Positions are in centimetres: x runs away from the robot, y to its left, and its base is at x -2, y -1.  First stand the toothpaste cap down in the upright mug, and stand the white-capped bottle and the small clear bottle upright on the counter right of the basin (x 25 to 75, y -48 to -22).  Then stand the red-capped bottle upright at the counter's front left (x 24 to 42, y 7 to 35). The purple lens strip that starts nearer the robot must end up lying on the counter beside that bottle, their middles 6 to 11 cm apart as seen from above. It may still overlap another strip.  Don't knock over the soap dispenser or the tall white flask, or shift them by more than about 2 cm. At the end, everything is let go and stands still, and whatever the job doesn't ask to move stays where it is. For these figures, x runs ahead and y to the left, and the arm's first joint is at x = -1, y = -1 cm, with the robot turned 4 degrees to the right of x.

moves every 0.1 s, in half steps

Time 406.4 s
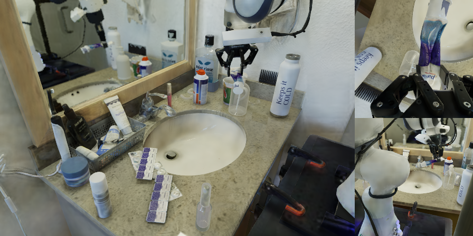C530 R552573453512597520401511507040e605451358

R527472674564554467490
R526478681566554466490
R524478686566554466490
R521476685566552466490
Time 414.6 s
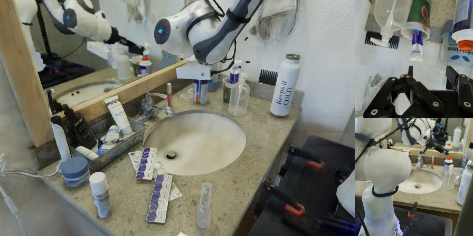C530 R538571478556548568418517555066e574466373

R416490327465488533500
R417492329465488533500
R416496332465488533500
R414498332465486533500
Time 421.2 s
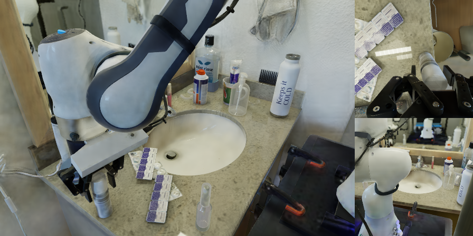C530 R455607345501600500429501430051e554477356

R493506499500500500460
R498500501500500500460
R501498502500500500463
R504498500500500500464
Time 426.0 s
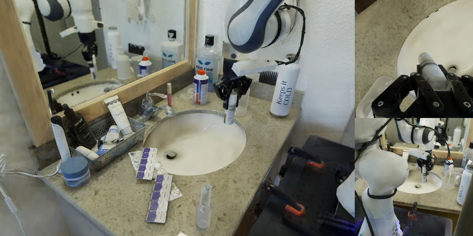C530 R550597433502600500408502461036e600453364

R654498580499508503490
R631504573500506504490
R612510564500504504490
R571532545
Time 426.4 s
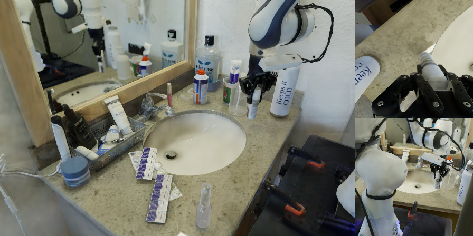C530 R572598443501600500406501467036e605453365

R538552531
R510550522
R497540517
R492524517
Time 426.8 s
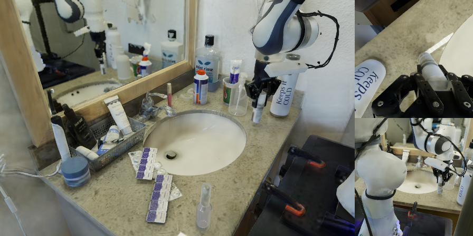C530 R576603444501600500405501468036e604454369

R490512517
R491506519
R491504519
R490504517
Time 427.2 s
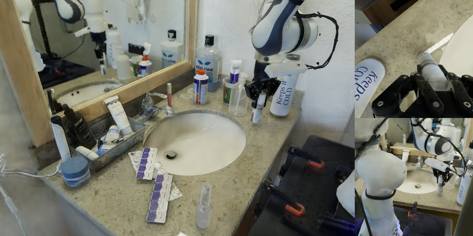C530 R575603445500600500406500467036e603454370

R493506514
R496506511
R500504504
hold
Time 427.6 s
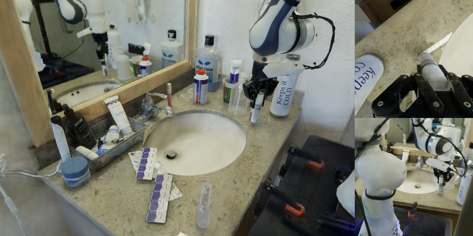C530 R575604447500600500406500465036e602455371

hold
R501496497
R500496496
R500496496
R500496496
R501496497
R501496497
R501496497
R501496497
R501496497
R501496497
R500496496
R500498496
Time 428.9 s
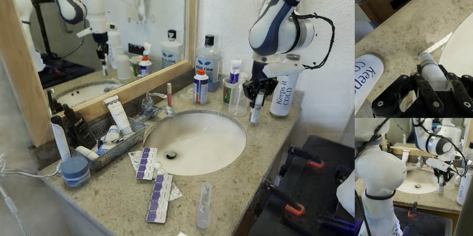C530 R575604447500600500406500465036e602455372

R502498495
R502500495
R502500495
R502500495
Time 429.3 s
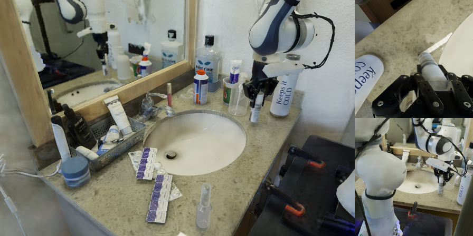C530 R575604447500600500406500465036e602455371

hold
hold
hold
hold
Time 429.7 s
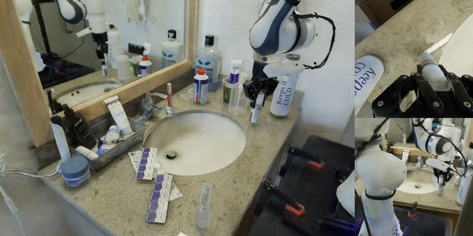C530 R575604446500600500406500465036e603455371

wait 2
R499506503
R499512503
R499518503
R499524503
R498528505
R497532508
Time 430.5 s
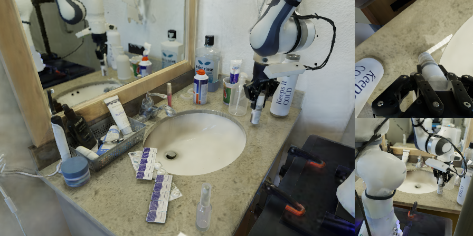C530 R575605445500600499406500466036e603455371

R496528511
R494524511
R495520513503500501540
R493516514504500500540
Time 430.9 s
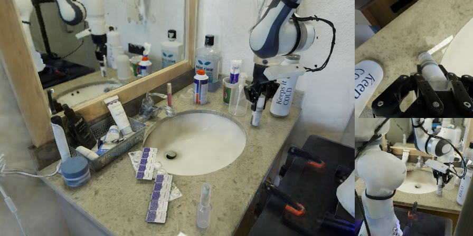C530 R576606445501600498406500466036e602455372

R494514516504500500540
R494514516504500500532
R495492513503500501523
R495466509502500499514
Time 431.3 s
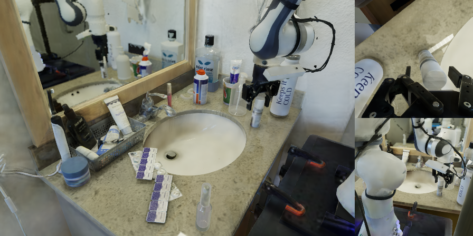C530 R575607446500600500406500466076e602455372

R495418509
R497374503
R489356485499498498500
R483354468499494498500
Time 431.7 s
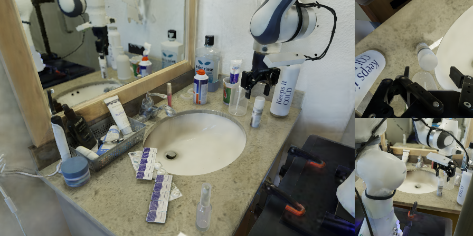C530 R573594448499600500406499465078e606453365

R457388429499486498500
R435424398498478496500
R411458365498470496500
R398476346499466494500
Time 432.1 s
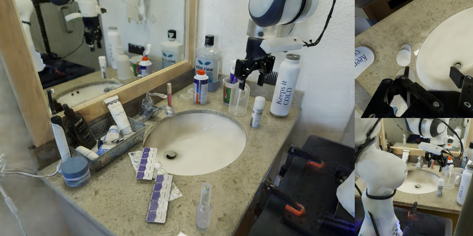C530 R561583436498600500411498455078e611450352

R396482336499464494500
R399482333500464496500
R409482330498464496500
R414482328499466498500
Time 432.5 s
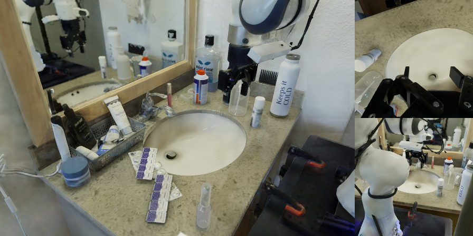C530 R543582413499600500422500438078e612449344

R422482325499466498500
R427484322499466498500
R434486319499466498495
R439488319499466498495
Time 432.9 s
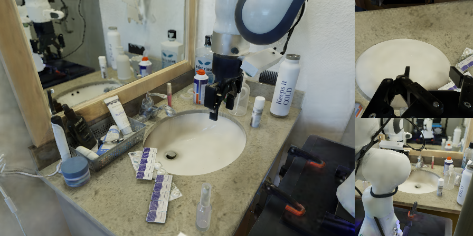C530 R529582387499600500435499424075e614449338

R443490319498466496492
R445492319500466496500
R448494320500466496492
R445494319498466496500
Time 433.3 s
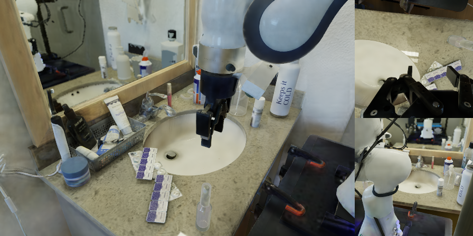C530 R519582360499600501451500413066e615450336

R442494326498468496494
R442498335498470496500
R458500387496480495500
R474500437496490495500
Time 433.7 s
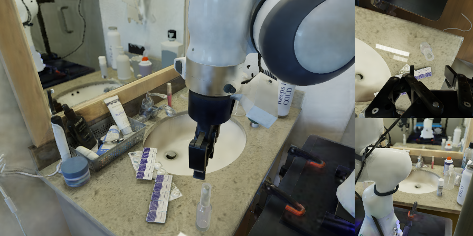C530 R512582338498600501465500406062e612450335

R486500478498498495500
R493498494
R497496497
R497496499
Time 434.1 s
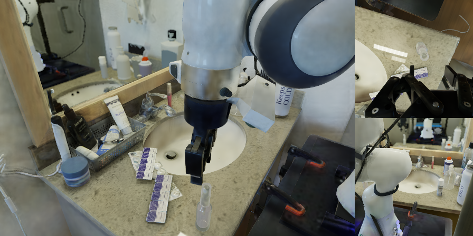C530 R511582336499600500466499406062e610450336

R500494500
R501496502
R501498502
hold
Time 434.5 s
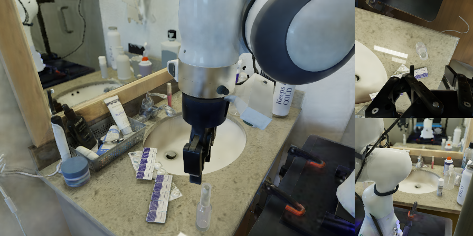C530 R511581336500600500465500406062e610450336

hold
hold
hold
hold
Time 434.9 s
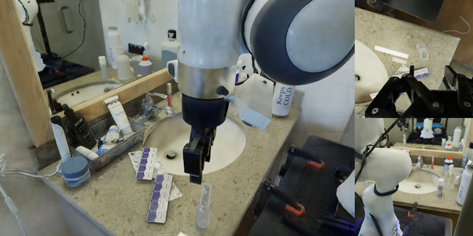C530 R511582336501600500465500406062e609450336

hold
R504518498
R508536499
R514568498
R517594499
R514600498
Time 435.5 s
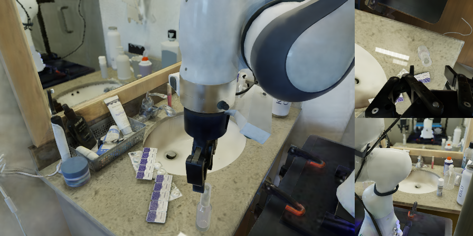C530 R513589336502600501465502406062e604450338

R512596497
R505578498
R500562500498500505500
R498538501499500507500
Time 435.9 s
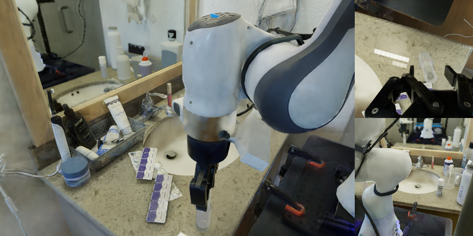C530 R515600335503600501466502406062e594452342

R497522503499500507500
R497508503499500507500
R497502503499500507500
R498500505501500506500
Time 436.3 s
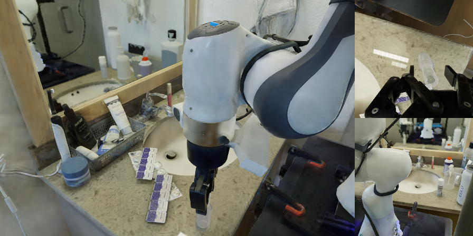C530 R514602335503600500466501406062e592452344

R498500505501500506500
R500502504501500506460
R503502503500500504460
R505500502501500502460
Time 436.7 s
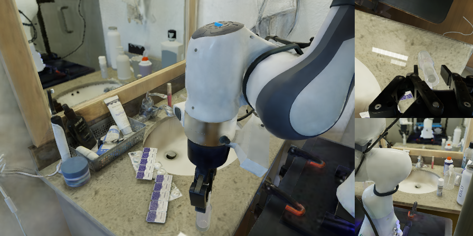C530 R514603336500600500466500406043e592452344

R503498503500500500460
R501496502500500500462
R499496503500500500472
R500496500500500500479
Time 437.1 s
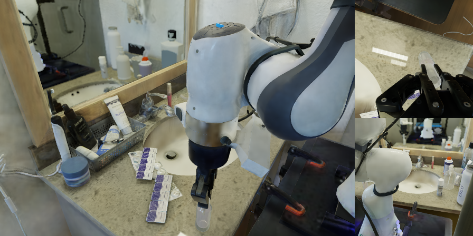C530 R514603336500600500465500406021e592452344

R500496500500500500479
R500496500500500500479
R500496500
hold
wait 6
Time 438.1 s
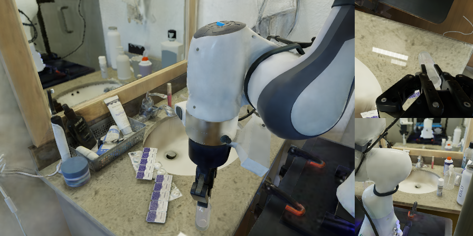C530 R514602336500600500465500406021e593452343

R502476499
R502452499
R509430520502500499490
R513412540503502501490
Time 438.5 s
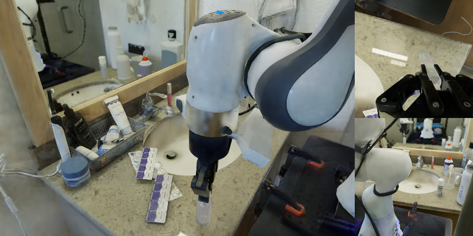C530 R514597337501600499464499407021e598451341

R529428585503506501490
R545450625503510501490
R561476661502514499490
R571492679502518499490
